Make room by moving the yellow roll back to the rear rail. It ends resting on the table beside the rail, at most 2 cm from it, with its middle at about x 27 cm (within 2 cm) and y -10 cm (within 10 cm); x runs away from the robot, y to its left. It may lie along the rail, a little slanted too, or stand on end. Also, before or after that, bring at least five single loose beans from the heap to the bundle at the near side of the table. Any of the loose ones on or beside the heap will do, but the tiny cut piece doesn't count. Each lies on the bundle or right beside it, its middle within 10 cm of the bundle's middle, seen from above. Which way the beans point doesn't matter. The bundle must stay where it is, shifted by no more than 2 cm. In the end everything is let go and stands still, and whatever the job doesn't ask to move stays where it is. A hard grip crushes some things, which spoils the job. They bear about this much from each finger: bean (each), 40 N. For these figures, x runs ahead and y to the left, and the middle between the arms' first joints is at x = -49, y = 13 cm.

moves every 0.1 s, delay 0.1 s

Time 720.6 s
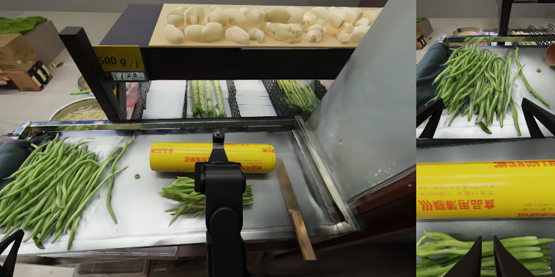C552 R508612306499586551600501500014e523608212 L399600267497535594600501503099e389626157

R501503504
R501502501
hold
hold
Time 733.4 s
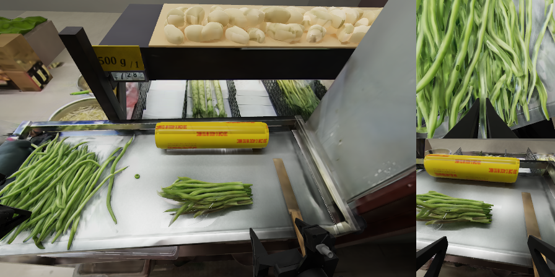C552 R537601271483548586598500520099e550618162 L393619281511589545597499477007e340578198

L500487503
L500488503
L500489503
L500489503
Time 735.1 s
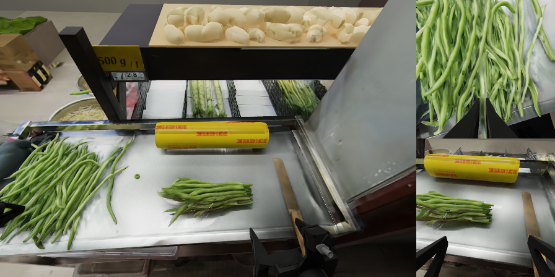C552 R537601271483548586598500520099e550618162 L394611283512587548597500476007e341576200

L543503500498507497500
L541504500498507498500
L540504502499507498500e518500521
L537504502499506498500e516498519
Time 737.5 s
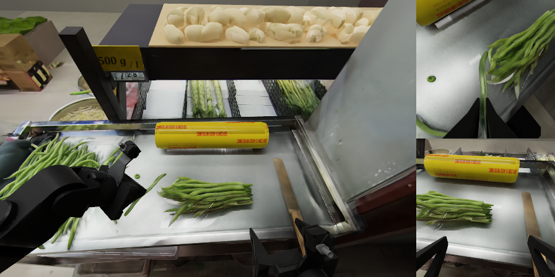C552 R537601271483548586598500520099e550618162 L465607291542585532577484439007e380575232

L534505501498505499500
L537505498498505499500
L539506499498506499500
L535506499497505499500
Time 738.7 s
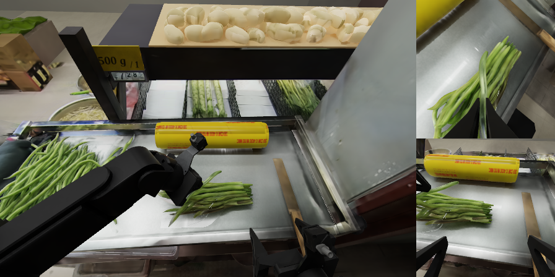C552 R537601271483548586598500520099e550618162 L499606295554582520562478425007e409569240

L517510498498503501500
L519511497498502501500
L520508495
L517507494499503500500
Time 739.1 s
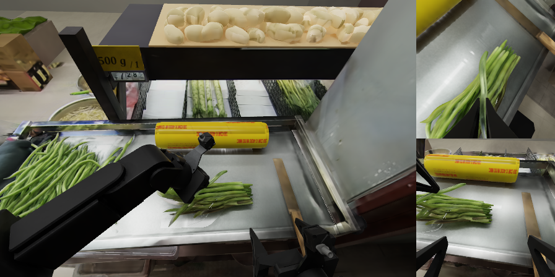C552 R537601271483548586598500520099e550618162 L503608296554582519561477424007e414567240

L512509495
L508511496
L507512495
L509512493
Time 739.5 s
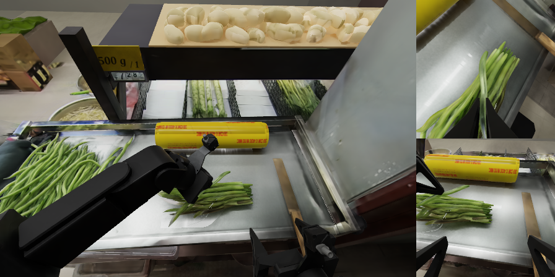C552 R537601271483548586598500520099e550618162 L504610297555582518560477424007e415567240

L509511492499501501515e508497500
L510509491498501501515e508497500
L507506493500502503510
L507502496
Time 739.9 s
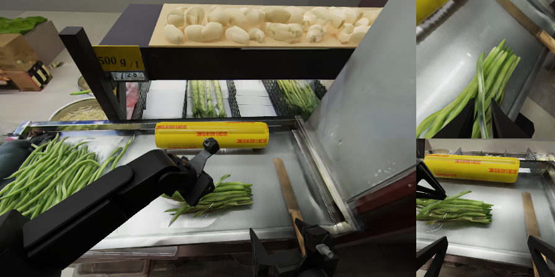C552 R537601271483548586598500520099e550618162 L504612296555582517560476424021e416567240

L507503495
L507504495
L507503495
L504502497
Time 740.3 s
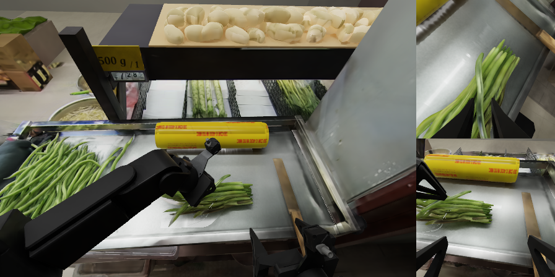C552 R537601271483548586598500520099e550618162 L506612295555582517560476423021e417566240

L502502499
L500502500
hold
hold
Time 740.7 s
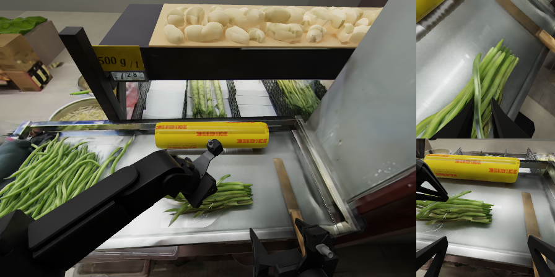C552 R537601271483548586598500520099e550618162 L506612295554582517560476423021e417566240

hold
L499488498
L496476498
L483475501502497499500
L466481506503492500500
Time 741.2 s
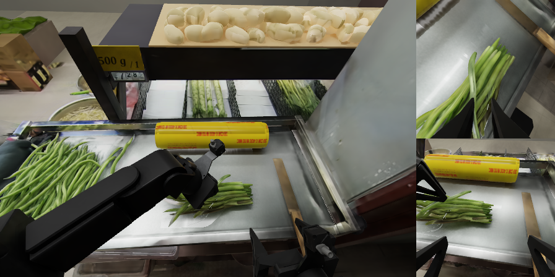C552 R537601271483548586598500520099e550618162 L507609293553583517560477424021e416566241

L462493508501492501500
L461498508501492502500
L464499502502491502500
L471501499502494501500
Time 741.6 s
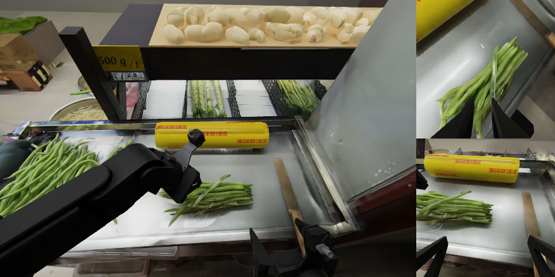C552 R537601271483548586598500520099e550618162 L494604296547584526571482432021e406566241

L464506501500493502500
L459506503500490503500
L465504501501493502500
L463505501501492502500
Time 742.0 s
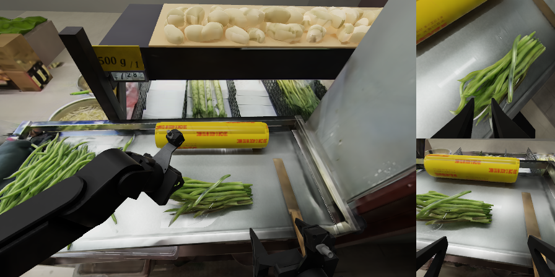C552 R537601271483548586598500520099e550618162 L482605296541586531578485440021e397568239

L461505501501490503500
L466505500501493502500
L463506501501493502500
L459506500501491503500
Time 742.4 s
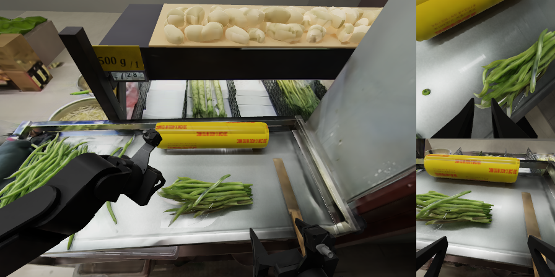C552 R537601271483548586598500520099e550618162 L472606297535586537584488448021e390569238

L464506499500492503500
L463506500500492503500
L462506500501491503500
L465507499501493503500
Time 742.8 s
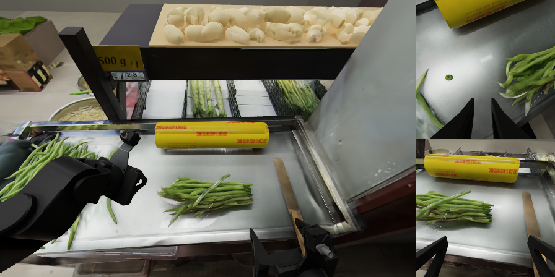C552 R537601271483548586598500520099e550618162 L459606298526587542591493460021e383570235

L461509499500492503500
L459508499501490504500
L465507498501492503500
L464508498500492503500
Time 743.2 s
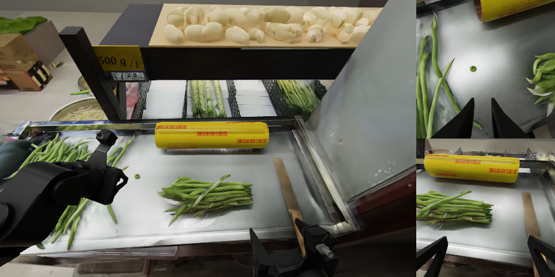C552 R537601271483548586598500520099e550618162 L446607298517587546596497471021e377570233

L460508498500491504500
L464508498500493504500
L461508499500492504500
L459508498500490504500
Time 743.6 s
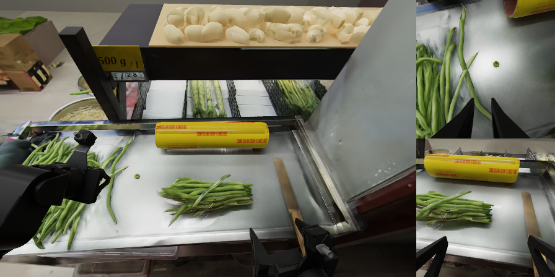C552 R537601271483548586598500520099e550618162 L436608299510587548598500480021e372570231

L464507497500492503500
L462509497500492504500e480494492
L460509497501491504500e480493492
L464506498500493504500
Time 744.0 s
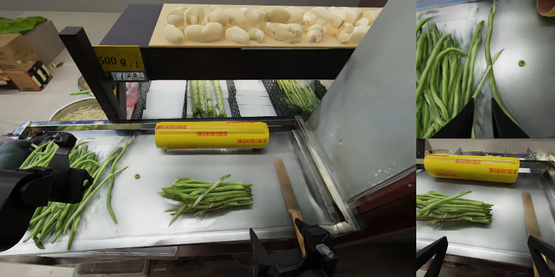C552 R537601271483548586598500520099e550618162 L423611298498587548600506493021e367569228

L468506500500493503500
L474509500501494502500
L475511499500495502500
L477513499500496502500
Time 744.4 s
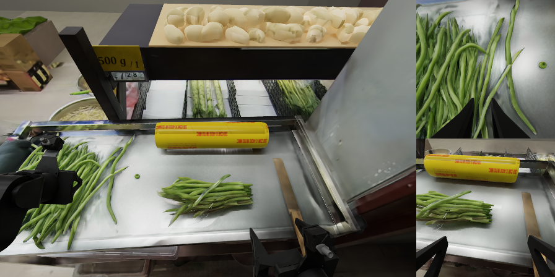C552 R537601271483548586598500520099e550618162 L417612298494587550600507499021e364568227

L482517498499497502500
L486518497498497501500
L488513498
L490511498
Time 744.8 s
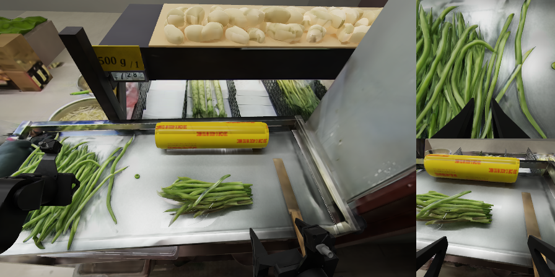C552 R537601271483548586598500520099e550618161 L414616298492587549600508501021e363570226

L491512498
L492513498
L492514498
L492510498
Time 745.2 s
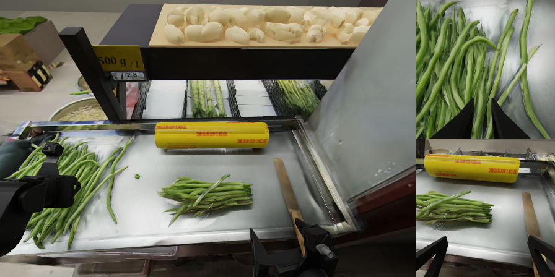C552 R537601271483548586598500520099e550618161 L413618298492587549600509501021e363571225

L493506498
L495504498
L494504498
L494504498
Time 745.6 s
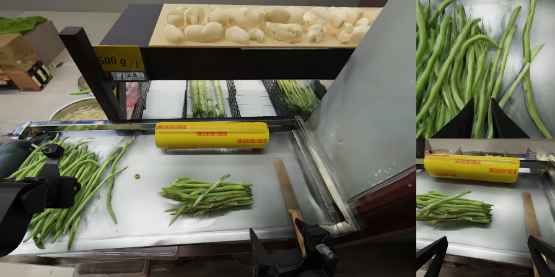C552 R537601271483548586598500520099e550618161 L413620298491587549600509502021e363571225

L495502499
L497500500
L497500500
L497500500
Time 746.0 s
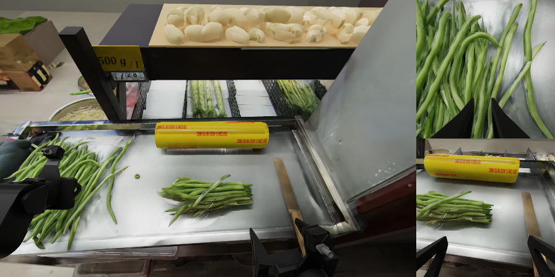C552 R537601271483548586598500520099e550618161 L413620298492587549600508502021e363572225

L497501500
L497501500
L497501500
L497500500
L497500500
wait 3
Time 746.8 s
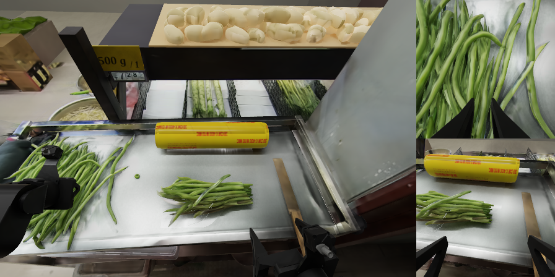C552 R537601271483548586598500520099e550618161 L412620298491587549600509502021e363572224

hold
L500503499
L499507498500501500500
L499511497
L498511498
L498509499
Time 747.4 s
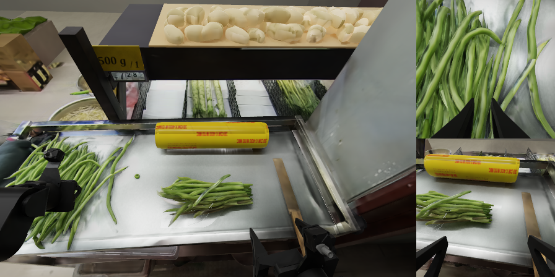C552 R537601271483548586598500520099e550618161 L412623297492587549600509501021e362574224

L500507500
L501506500
L501506500
L501505499499500500487
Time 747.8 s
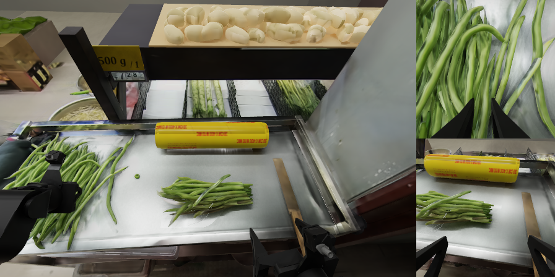C552 R537601271483548586598500520099e550618161 L411625297492586550600509501021e362575223

L502504499499500500487
L503504499499500500494
L503503499
L503503499
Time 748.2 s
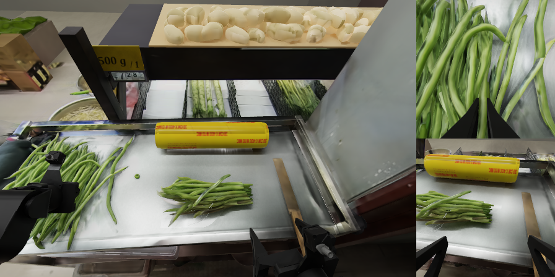C552 R537601271483548586598500520099e550618161 L411625298491586549600509501009e362575223

L503503499
L502499499
L502496499
L502488500
L502482500
L504478501
L502474503
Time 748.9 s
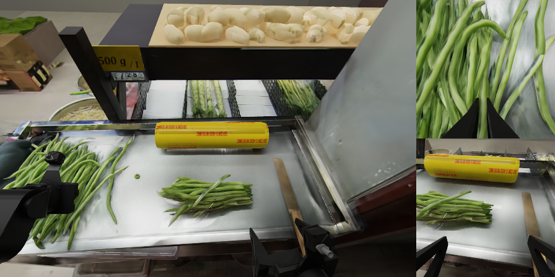C552 R537601271483548586598500520099e550618161 L411625296491588547600509502009e362574223

L501477504504502500500
L500483504504502500500
L499490501
L500491502
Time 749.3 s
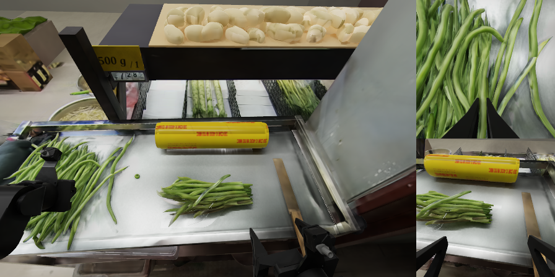C552 R537601271483548586598500520099e550618161 L411621296492588547600508502009e362572224

L500490502
L500490502
L500491502
L500494502
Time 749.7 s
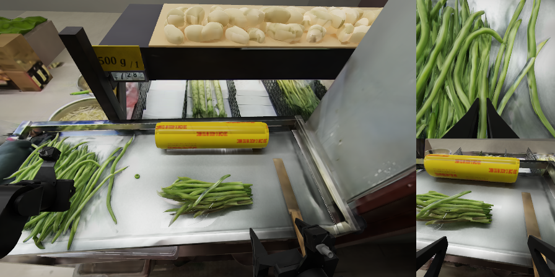C552 R537601271483548586598500520099e550618161 L411620296492587548600508502009e361572224

L501498500
hold
hold
hold
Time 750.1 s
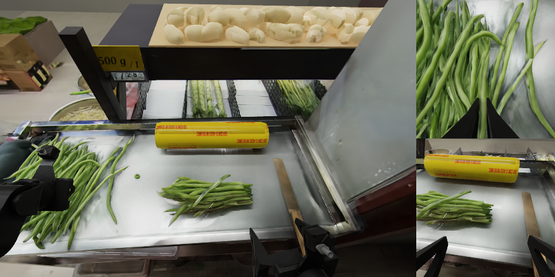C552 R537601271483548586598500520099e550618161 L412619297492587548600508501009e361571224

hold
L507493501500501500500
L514488500500503499500
L529487502500506497500
L540492500499508496500
L538496499499506497500
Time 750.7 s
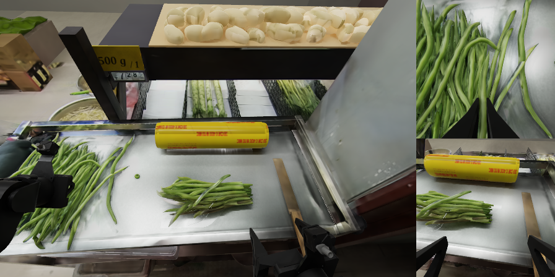C552 R537601271483548586598500520099e550618161 L416615298495587549600508497009e363569226

L541498498499506496500
L542498499498508496500
L536499499498506496500
L537497501499506496500
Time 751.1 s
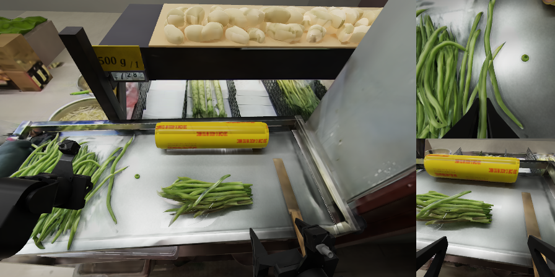C552 R537601271483548586598500520099e550618161 L429613297503588548599503488009e368570229

L539498501498507496500
L533498501499504497500
L538497501499505496500
L540497501498507496500
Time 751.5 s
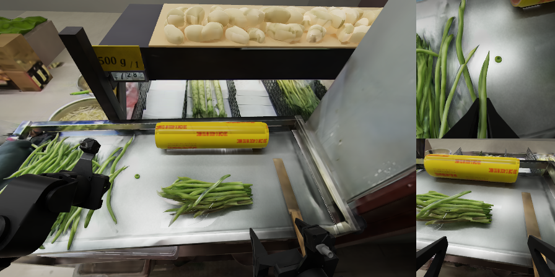C552 R537601271483548586598500520099e550618161 L440613297509588547598500480009e375570232

L533498501498505496500
L536496501499505496500
L539497501498506496500
L535496501498505496500
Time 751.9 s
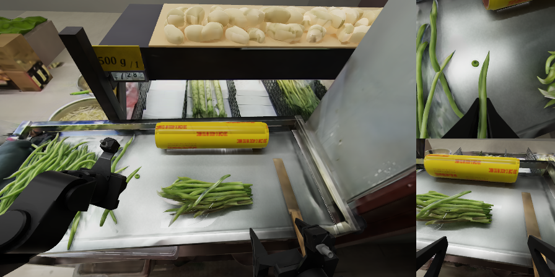C552 R537601271483548586598500520099e550618161 L451613297516589544596497471009e381570234

L537494501499505495500
L538495502499505495500
L533496501498504496500
L538495500498505496500
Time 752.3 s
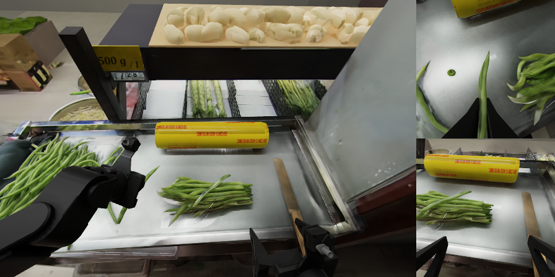C552 R537601271483548586598500520099e550618161 L463611297523588541593493464009e388570237

L540494501498506495500
L533495501498504496500
L535495500499504496500
L538495501498506495500
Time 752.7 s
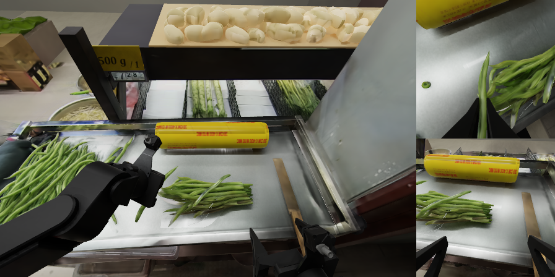C552 R537601271483548586598500520099e550618161 L473610298528588539590490457009e395570238

L534496500498504496500
L536494500498504496500
L539495500498506495500
L533496501498504496500
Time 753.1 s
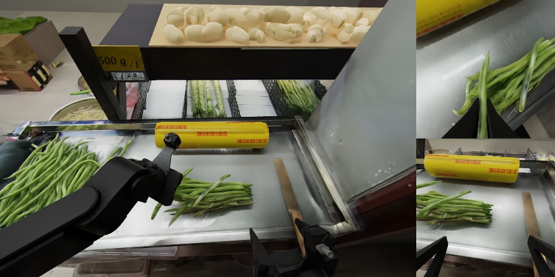C552 R537601271483548586598500520099e550618161 L486609298535587535585486449009e404568240

L533496498498504496500
L532497499498504496500
L531497499497504496500
L525496499498502497500
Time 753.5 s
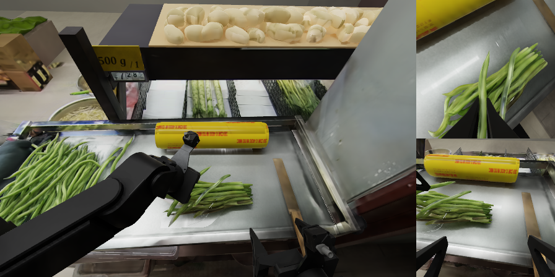C552 R537601271483548586598500520099e550618161 L496609298541586531580482443009e411567240

L519499500499501498500
L518502499498502497500
L519503498498502497500
L519501497498501498500
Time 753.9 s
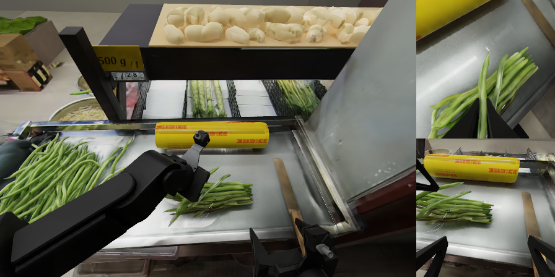C552 R537601271483548586598500520099e550618161 L500610299543585530579481441009e415566241

L517500496498501498500
L514501497
L510504497
L509506497
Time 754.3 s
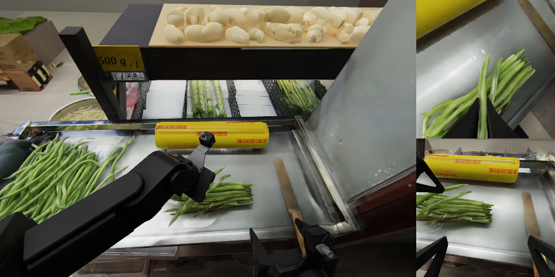C552 R537601271483548586598500520099e550618161 L502611299543585530578481441009e418566240

L510507495
L510506494498500499514
L511503493498501499514e507498500
L511502493498501498509e507497500
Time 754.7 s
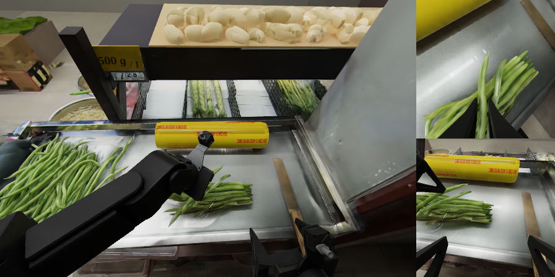C552 R537601271483548586598500520099e550618161 L502611300544585529578479441021e418566240

L508503495
L507500497
L507500497
L506499497
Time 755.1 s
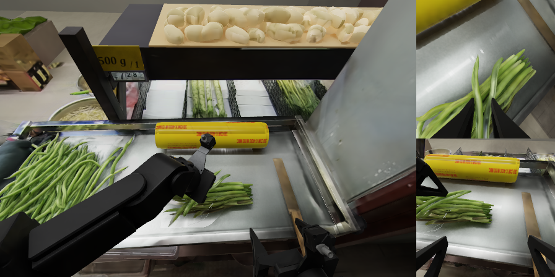C552 R537601271483548586598500520099e550618161 L504612299544585529578479441021e419565240

L503499499
hold
hold
hold
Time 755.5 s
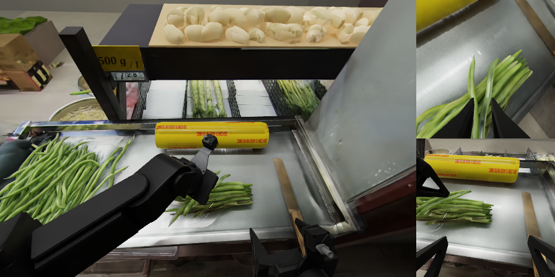C552 R537601271483548586598500520099e550618161 L504612298545585528578479441021e419565240

hold
L498489499
L497477498
L483476500501500500500
L469483504502499501500
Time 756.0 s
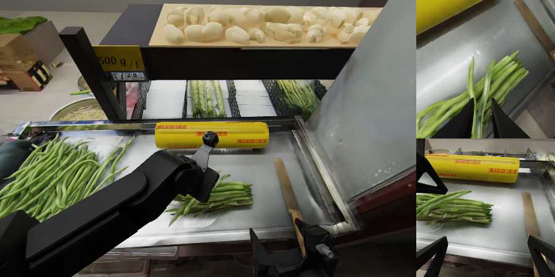C552 R537601271483548586598500520099e550618161 L505608297544585528578479441021e418564241

L464495508501497501500
L460499510501496501500
L462498505501498501500
L469499503500498501500
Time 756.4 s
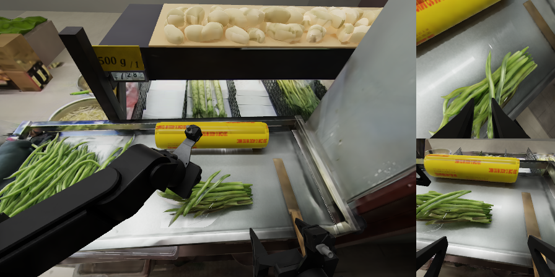C552 R537601271483548586598500520099e550618161 L494605299542586530580481443021e409563242

L464501506500497501500
L462501505500497502500
L465501505500497501500
L463502506501497501500
